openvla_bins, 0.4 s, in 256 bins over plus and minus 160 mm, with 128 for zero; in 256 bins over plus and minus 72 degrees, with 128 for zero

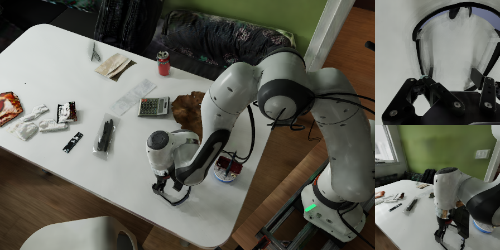R -85 237 1196, 2 56 83, -47 74 -49, 74. Camera 1135, -1 -55 -83

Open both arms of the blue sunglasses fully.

127 129 131 128 128 128 255
